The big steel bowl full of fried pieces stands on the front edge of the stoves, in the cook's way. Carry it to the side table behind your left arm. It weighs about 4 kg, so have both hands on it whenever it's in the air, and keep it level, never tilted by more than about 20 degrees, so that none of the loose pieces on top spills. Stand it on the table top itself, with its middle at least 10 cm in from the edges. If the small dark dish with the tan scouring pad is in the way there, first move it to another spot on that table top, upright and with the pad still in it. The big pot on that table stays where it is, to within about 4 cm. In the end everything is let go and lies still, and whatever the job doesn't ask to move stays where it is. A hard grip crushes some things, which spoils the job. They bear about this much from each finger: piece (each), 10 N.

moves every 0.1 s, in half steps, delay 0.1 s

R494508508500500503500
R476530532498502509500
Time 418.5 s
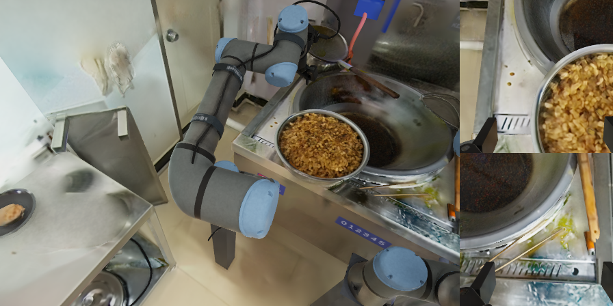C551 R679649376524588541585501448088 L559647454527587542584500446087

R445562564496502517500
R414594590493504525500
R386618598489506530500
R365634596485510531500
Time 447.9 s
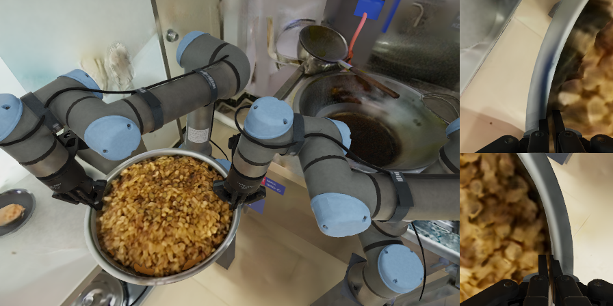C551 R497657330481598497598519496004 L412654330516599498599484504005

R471508492 L472508503500506500495
R471508494500504503497 L475510503
R471508494 L473510504497504500495
R469510493500504503497 L471514504497504500495
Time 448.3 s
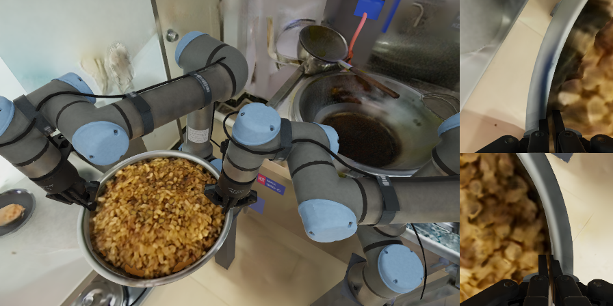C551 R492659328480598498598520493004 L407656331516599497599484501005

R469514493 L472514506
R469512493500506500497 L472516503500504500495
R469512493 L473514504
R468510492500506500497 L471514504500506500495
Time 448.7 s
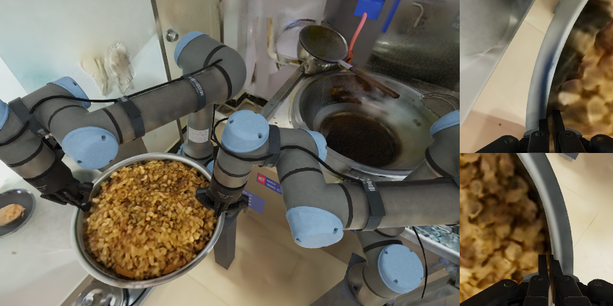C551 R488661327480598498598519491004 L403659331516599497599484499005

R472510493 L475512505
R469510493500504503497 L473512504
R472512493 L475512503500504500495
R469514493500504503497 L472516503
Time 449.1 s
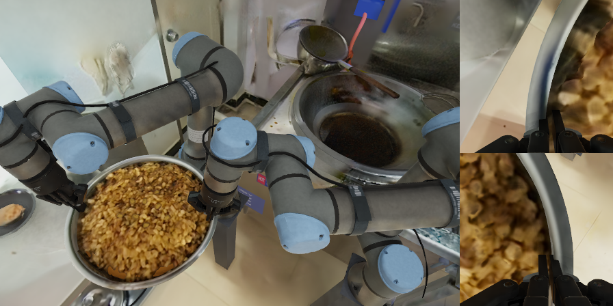C551 R483664326480598499597519489004 L398661332516599496599484497005

R471514494 L475516503500504500495
R469514493500504500497 L473516504499504502495
R469514493500504500497 L473516504
R469514493 L473518504500504500495
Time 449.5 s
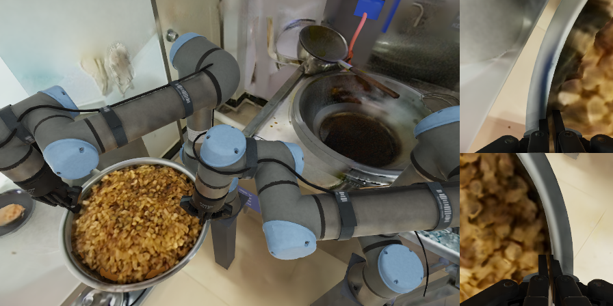C551 R477668325481598499597519486004 L393665333515599496599484494005

R473512496500504503497 L476516504
R473512496 L478516505498504499495
R471512494500504503497 L476514504
R471516494 L476518504498504499495
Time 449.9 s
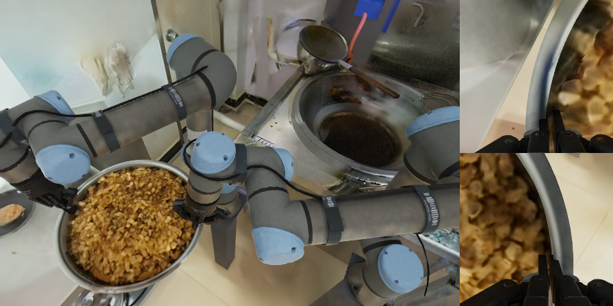C551 R473670324480598500597520484004 L389667334516599496598484492005

R471516494500504500497 L476520504
R471514494 L476518504500504500495
R471514494500504503497 L475518503
R471514494 L475518503499504502495
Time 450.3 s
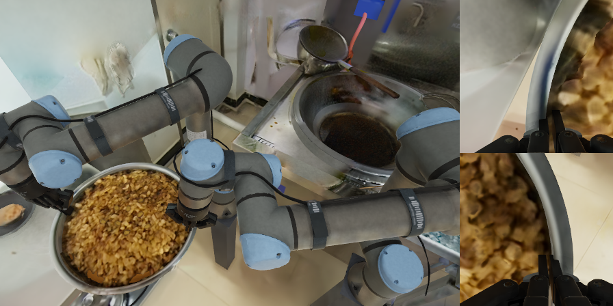C551 R468674323481598500597519482004 L384671335516599495598484490005

R473514496500504503497 L478516505
R474516497 L478516505500504500495
R471514497500504500497 L476518507
R470514496 L475520505500504500495
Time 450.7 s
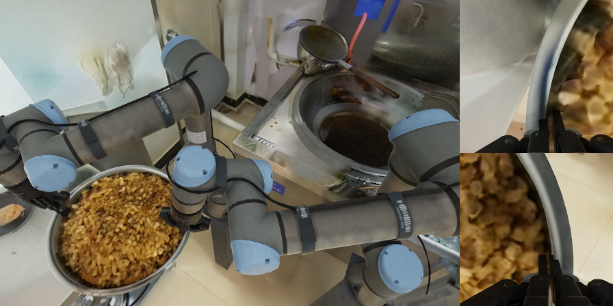C551 R464677322480598501596520481004 L380674336516599495598484488005

R468514497499504502497 L474518507
R471516497 L475518505497504500495
R470516499500504503497 L476520507
R471516497 L476518507500504500495
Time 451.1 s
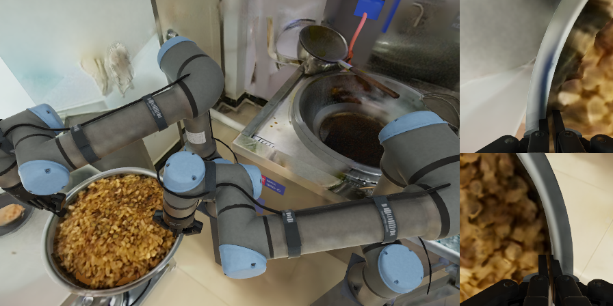C551 R459681322480598501596520479004 L375678337515599494598484486005

R473512498502504501497 L478516505
R473512498 L476516507
R470510499499504502497 L475516508498504499495
R469514500 L474516510
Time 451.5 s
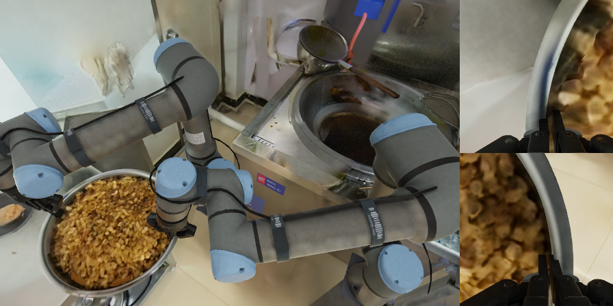C551 R454684321480598502595520477004 L371682338515599495597484484005

R469514500499504502497 L474516510
R470514502 L475514508499502502495
R469514503502504501497 L474516510499504502495
R469512503502504501497 L474516510
